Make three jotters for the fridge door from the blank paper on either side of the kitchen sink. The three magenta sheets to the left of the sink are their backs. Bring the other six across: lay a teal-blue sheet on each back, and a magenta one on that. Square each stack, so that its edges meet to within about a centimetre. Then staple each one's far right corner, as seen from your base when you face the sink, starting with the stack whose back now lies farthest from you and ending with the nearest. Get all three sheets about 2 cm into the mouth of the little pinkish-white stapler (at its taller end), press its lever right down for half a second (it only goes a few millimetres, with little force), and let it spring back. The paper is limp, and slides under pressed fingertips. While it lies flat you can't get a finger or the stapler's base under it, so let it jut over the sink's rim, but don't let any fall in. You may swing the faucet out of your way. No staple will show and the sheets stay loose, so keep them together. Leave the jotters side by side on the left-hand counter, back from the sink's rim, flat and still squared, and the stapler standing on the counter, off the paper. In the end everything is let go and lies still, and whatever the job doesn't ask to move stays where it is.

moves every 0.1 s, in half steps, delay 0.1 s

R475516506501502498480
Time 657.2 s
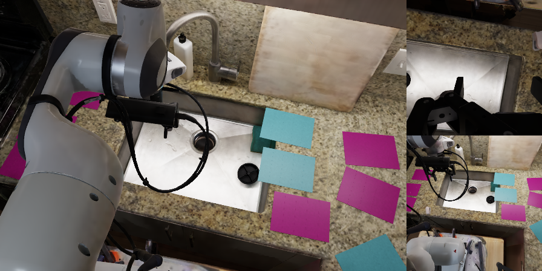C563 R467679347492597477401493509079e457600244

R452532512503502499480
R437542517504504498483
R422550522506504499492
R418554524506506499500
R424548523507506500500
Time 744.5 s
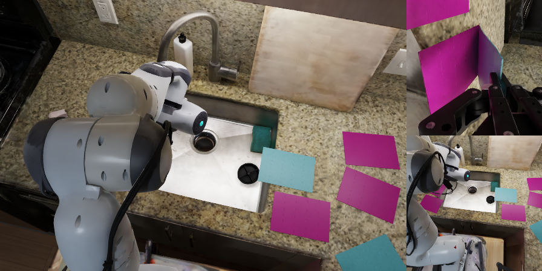C563 R437732415430543557464410523002e461613305

R515540488
R514540490
R511538490
R510530492
R508524495
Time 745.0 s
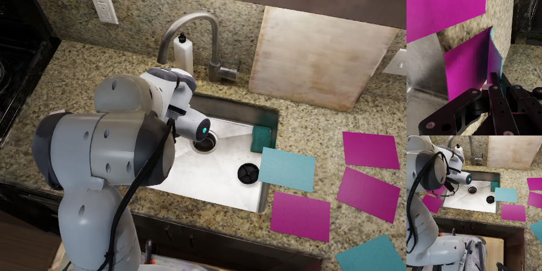C563 R439738414430543557464410523002e462616308

R507520497
R507518497
R506520499
R506520499
R507516500
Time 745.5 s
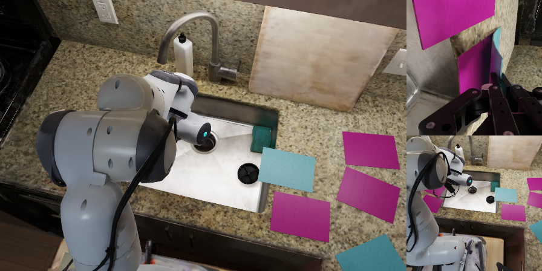C563 R440742412430543557464410523002e462617310

R506510502
R505504503
R504502505
R504500505
R504502505
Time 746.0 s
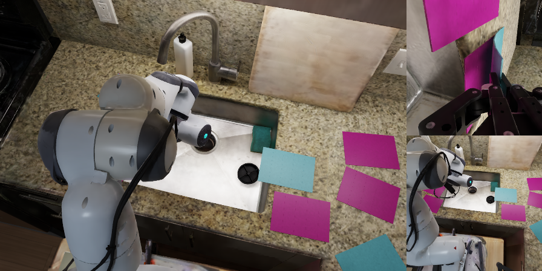C563 R440743412430543557464410523002e463618311

R502502504
hold
R496502500
R496500500
hold
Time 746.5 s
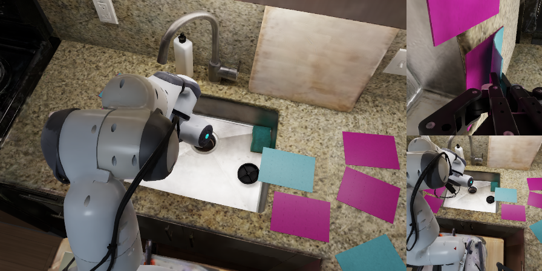C563 R441744413430542558464409522002e463618312

hold
hold
hold
R501500498500500500514
R501500498500500500514
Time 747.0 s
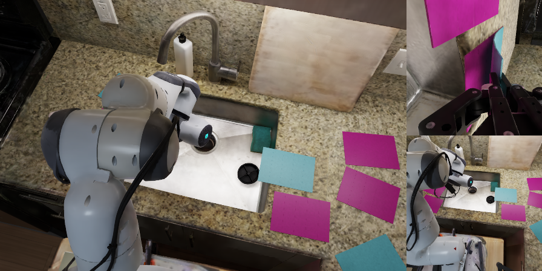C563 R440744413430542558464409522003e463618312

R501500498500500500512
hold
hold
hold
hold
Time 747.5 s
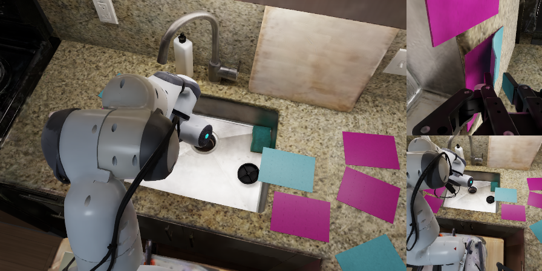C563 R441744413430542558464409522016e464618312

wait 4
R513500487
R526500474
R545486460495498492500
R556470445490498486500
R566440437483498475540
R573416433475500465540
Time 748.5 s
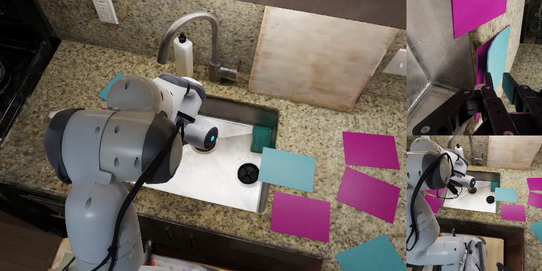C563 R447744409431546556461411524017e465616309

R569402444472502459540
R560398458471502456533
R534424469480504468524
R513454475486504481516
R503484476491504492507
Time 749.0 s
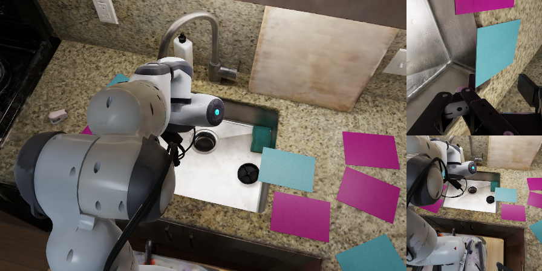C563 R458731404443566549442426534052e463607294

R505504477490502496500
R506506483492502497500
R506502487495502497500
R502498494
R498494496
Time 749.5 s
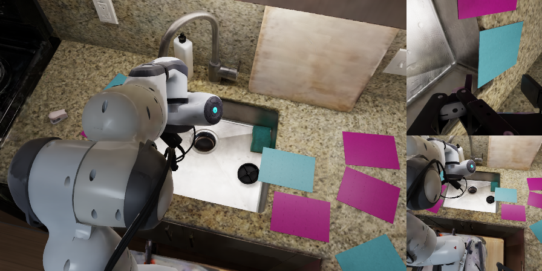C563 R459730401446570547440429537060e463605291

R497494498
R498494499
R501496498
hold
hold
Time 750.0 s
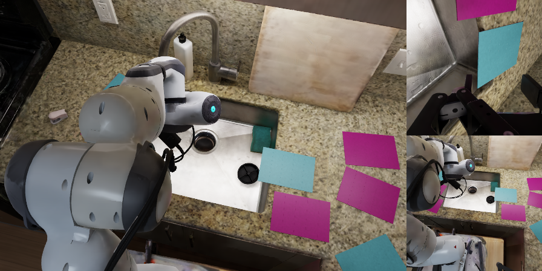C563 R459729401446570547440429537060e462605290

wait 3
R500502500e500500500
R499504497497498501500e501500503
R500508493494496498500e501502503
R501514487492496497500e501502506
R503518483488494497500e503502507
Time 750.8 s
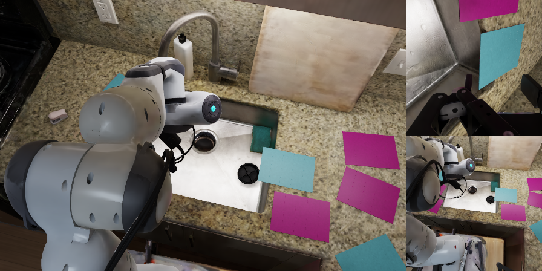C563 R459730400446571545439430537060e462605290

R505524477484492495500e504504509
R508530472480490494500e504506512
R511536467478490493500e505506515
R513542461475490494500e507508519
R516546456472488492500e508510521
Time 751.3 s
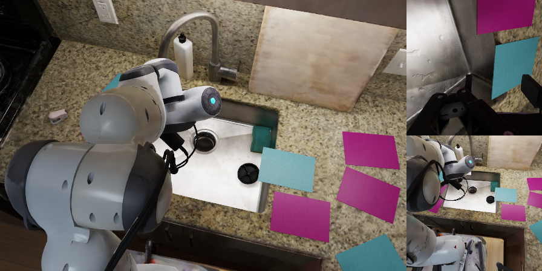C563 R460733395448578535433438540060e463605290

R519550451469486490500e508510524
R523552446467486489500e510512525
R526554443464486486500e512512526
R531554439463488484500e512514529
R538554436461488483500e512514529
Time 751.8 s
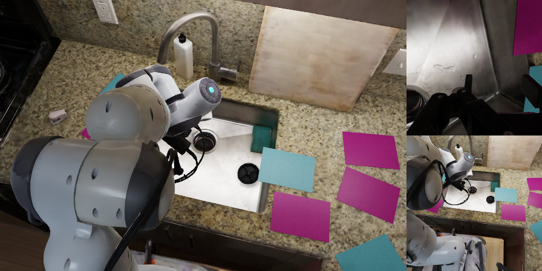C563 R466741384456588514423454544060e464605291

R546554435461488480500e514516530
R553552432461488475500e514516530
R562550433461488473500e516516531
R566546433460488470500e516516531
R572542434462490467500e517518532
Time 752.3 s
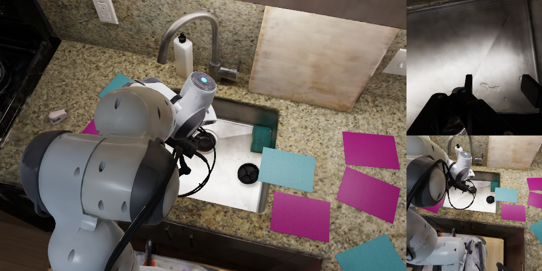C563 R476750371473596490413480545060e465607294

R582538438463490465500e517518532
R587532441465490461500e520518532
R593528447468492461500e520520532
R597524452472492459500e520520532
R599518459473490457500e522520533
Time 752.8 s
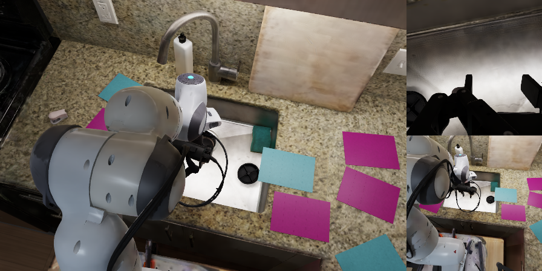C563 R493755358501595470408513538060e467608296

R602514465476490456500e522522533
R603510473478490456500e522522533
R603506480483490456500e523522531
R601504486486490455500e523522531
R599500494489488458500e522522528
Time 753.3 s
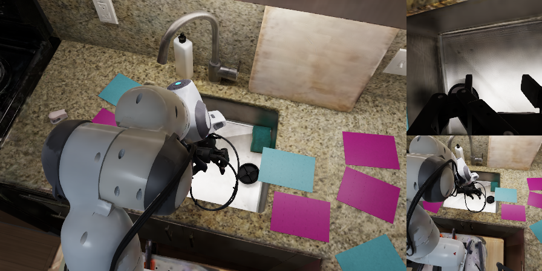C563 R512755352532587462414544527060e470610299

R595498499493488458500e522520528
R591496506495488459500e523520527
R585496509497488463500e522520526
R579494514499488464500e522520526
R574494518500488467500e522520526
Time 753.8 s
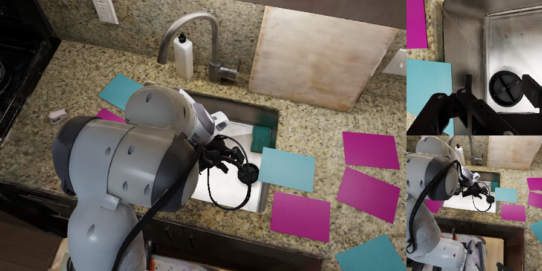C563 R529753352558574467427565518060e472611301

R567496521500488469500e523520524
R560496521503488473500e521520523
R553498521503490476500e521520523
R547500520501492479500e519518522
R540500518502494482500e518518521
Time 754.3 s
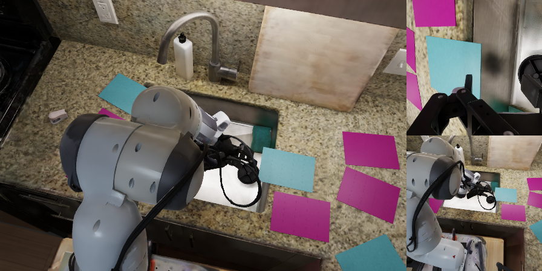C563 R539750356574564477438577515060e474613302

R534504517500494486500e516518520
R529506514500496488500e517516518
R523508508498498492500e515516517
R517510503e514514516
R513510501
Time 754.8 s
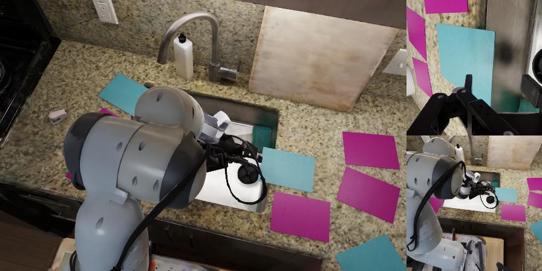C563 R543749358579559483443581514060e475613303

R512510500497504498500
R512510500497504498500
R512510500497504498500
R509512501
R506510502
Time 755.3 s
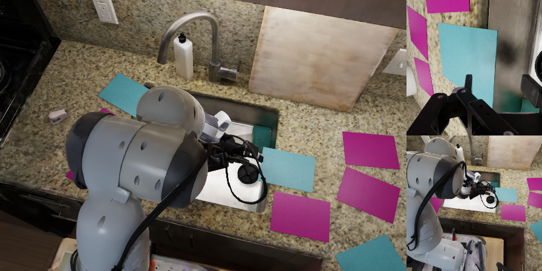C563 R545749358580558482444582514060e476614303

R502506501
hold
hold
R498496499
R498498496
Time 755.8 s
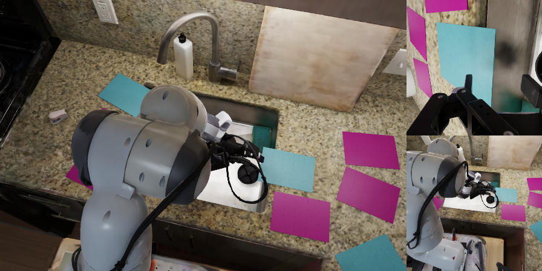C563 R545750359580557481444582513060e477615305

R498498496
R498498496
R498498496
R498498496
R498498496
R498498496
R498498496
R498498496
R498498496
R498498496
R498498496
R499498497
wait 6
R514500497
R528500497
R539500494
R543500496
R539502501
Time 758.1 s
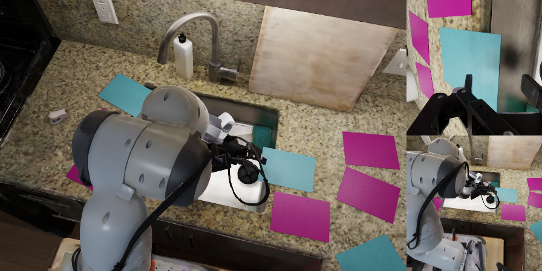C563 R548750356579557479445582515060e477615304

R531502510
R528502515499494502500
R527502517499494502500
R530504516499494502500
R531506515499494502500
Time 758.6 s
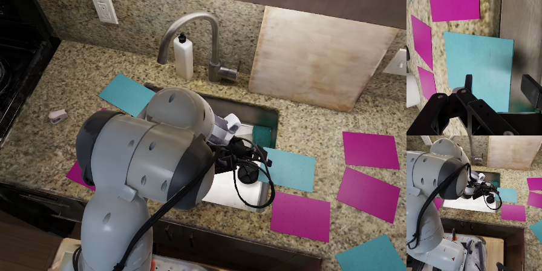C563 R551749355579557478445582516060e478615304

R532508513499494502500
R526508514500492500500
R520508517500492500500
R517510518500492500500
R514510519499492502500
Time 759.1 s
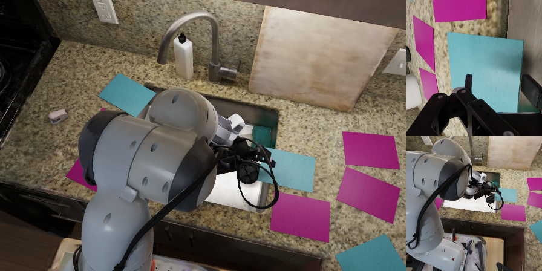C563 R554749354579557477445582516060e479615303

R514510519499492502500
R514510519500492500500
R514510516500494500500
R510510511
R506510506
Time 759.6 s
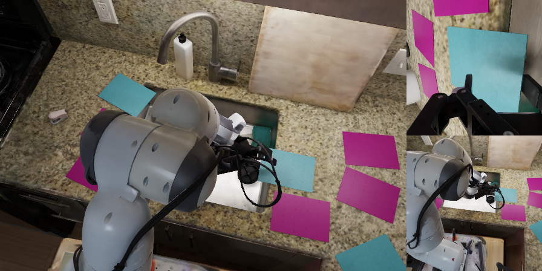C563 R555749356579557480444582514060e480615304

R502506504
hold
hold
hold
hold
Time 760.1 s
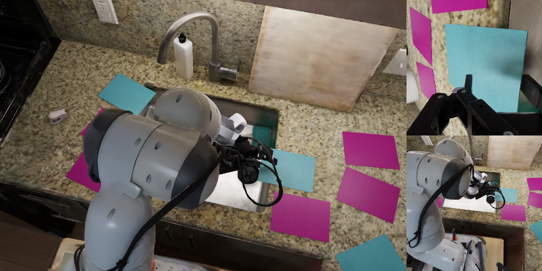C563 R556750357579557480444582514060e480616305

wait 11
R498498499500500500460
R498498499500500500460
R498498499500500500460
R498498499500500500460
R498498499500500500462
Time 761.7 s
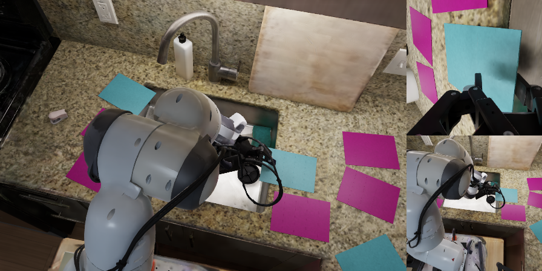C563 R556750357579557480444582514034e480616305

R497500498500500500471
R497500498500500500480
R498500496500500500489
hold
R495510497
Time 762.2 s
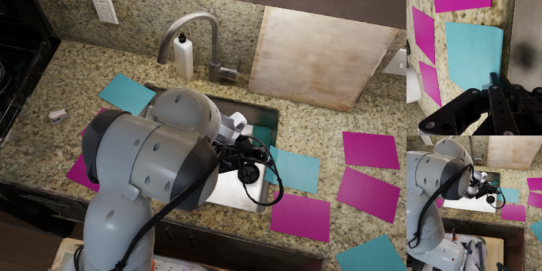C563 R556749357580557480445582514002e480615304

R498508499
R497506501
R497506501
R497506501
R497506501
R497506501
R469480509502500511499
R438456515505500522499
R412430520506500532499
R402406521508500536499
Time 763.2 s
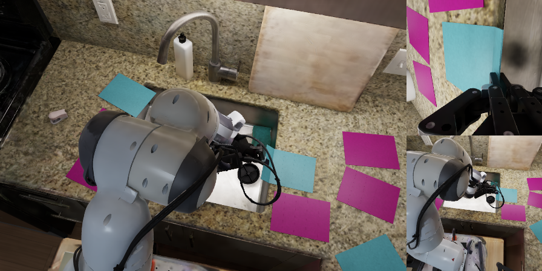C563 R551748358576562481440578515002e478614302

R401390518508500536499
R403386515509500534499
R405396508510502537499
R406406507511502538499
R409422506512504541499
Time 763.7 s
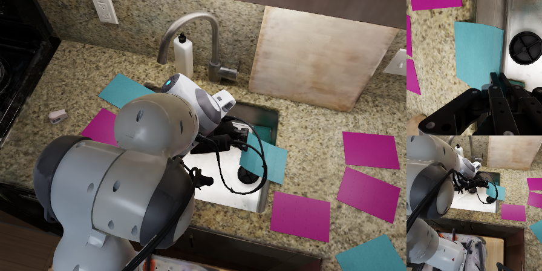C563 R532732364560579485424562519002e470604287

R410432507514504542499
R437452503510502532499
R436460504512504534499
R430468506513504539499
R415468510516506546499
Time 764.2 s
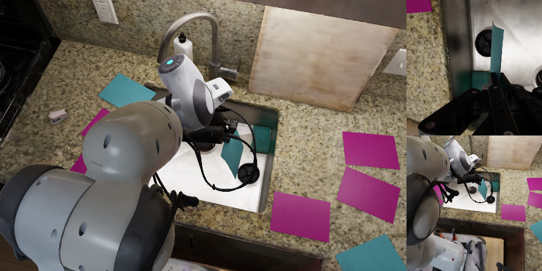C563 R518723366539591490412540525002e464600275

R409462513517506548499
R408458515518506549499
R408458515518506549499
R408458511518508549499
R406460509518508549499
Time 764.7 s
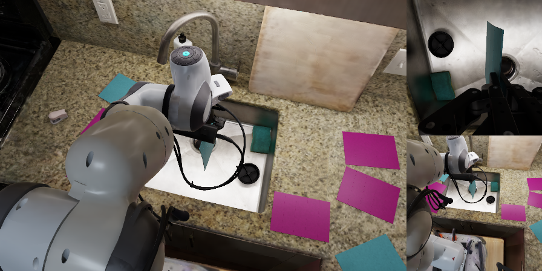C563 R503719370513599499406512532002e462599270

R405460508517506551499
R402458509517506551499
R401458511518506554499
R400456512518506554499
R397460513519504552499
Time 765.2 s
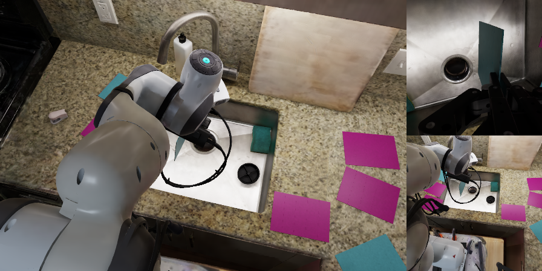C563 R485714374479597512410476538002e461599264

R394462514519504552499
R391470516520504551499
R391474516521504549499
R417478511517502537499
R416484513516502534499
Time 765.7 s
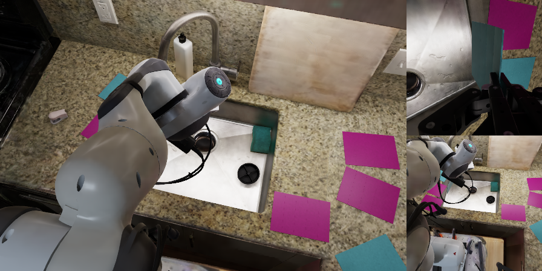C563 R467711377453585524423447537002e462599262

R413484518518504535499
R420484518516504531499
R417492519516504531499
R414498524517504532499
R420502525518504531499
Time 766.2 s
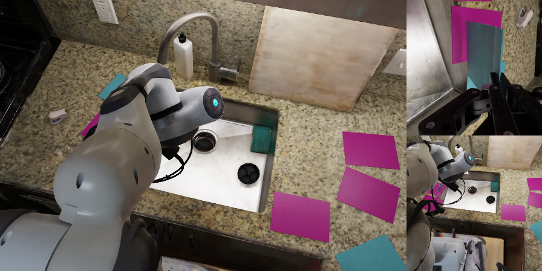C563 R452711378439572532436431534002e462599263

R418508529518504531499
R419510531517504530499
R420508532518504528499
R440502528512502522499
R448498526512500519499
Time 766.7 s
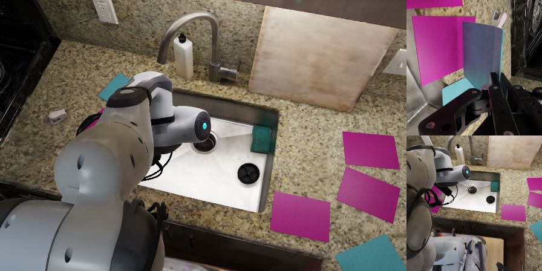C563 R438715381429558541450419529002e462599268

R452494527513500517499
R454490528513502517499
R455490526511502516499
R459490524509500515499
R464490522510500514499
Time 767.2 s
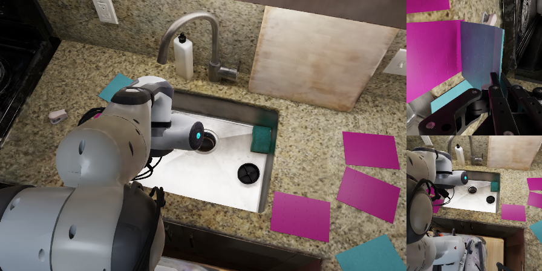C563 R431717382426551544457414526002e461600273

R467488522509500513499
R469488523509500513499
R467488522509500513499
R472486522510500511499
R477486521509500508499
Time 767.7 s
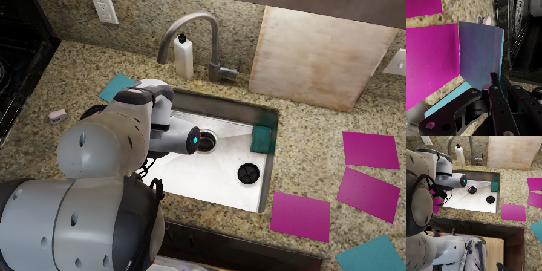C563 R427718383424546545461411525002e461600275

R483484520507500507499
R484482521506500506499
R485480519506500506499
R485480519506500506499
R488484519506500506499
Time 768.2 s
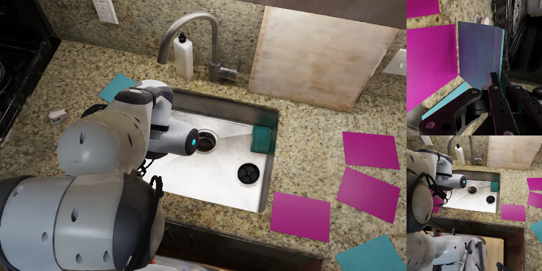C563 R426718383423545545462411524002e461600276

R492488516
R498496511
R501500506
hold
hold
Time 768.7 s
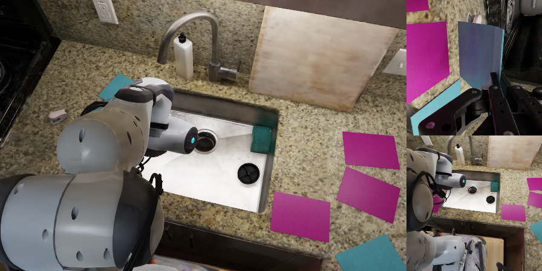C563 R425716386422542546464409521002e461601277

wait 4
R506512499
R508526498
R508536498
R507544500
R515540495
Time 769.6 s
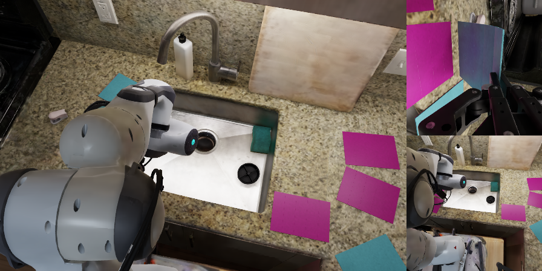C563 R425718385422542546464409521002e461601279

R523534493
R529528492
R531526491
R528526489
R525528487
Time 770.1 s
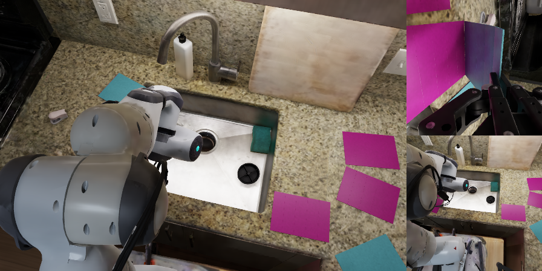C563 R428725384422542547464409521002e462603284

R521532485
R522534483
R520534484
R520532484
R519534486
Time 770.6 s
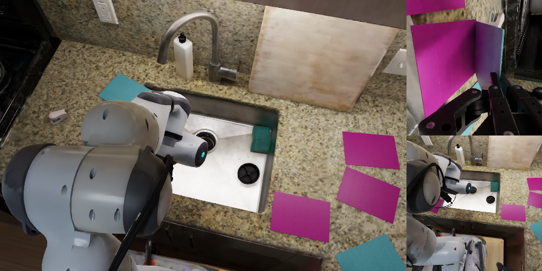C563 R431731383422542547464409521002e463604289

R519538486
R517540487
R516540489
R514536492
R511528498
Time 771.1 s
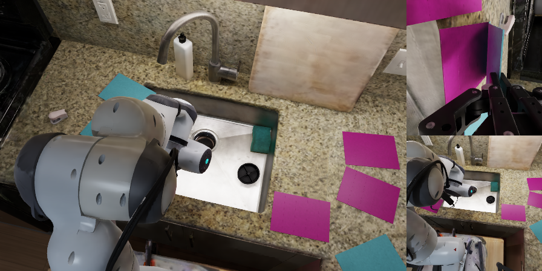C563 R434737380422542546464409521002e464606293

R508524498
R507520500
R508520498
R508520498
R508520498
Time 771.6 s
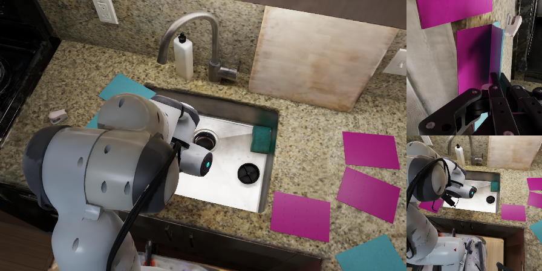C563 R434742380422542546464409521002e465608297

R508514498
R507508500
R507504500
R506500502
R507500500
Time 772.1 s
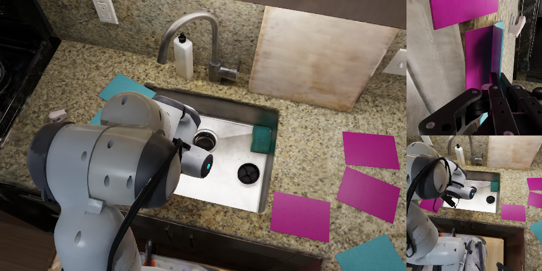C563 R435744379422542546464409521002e465610299

R506500499
R504500498
hold
hold
hold
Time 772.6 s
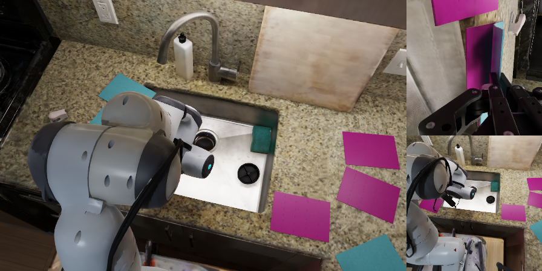C563 R435744380422542547464409521002e465610299

hold
R499500497498498499514
R498500499498498499514
R498500499498498499512
hold
hold
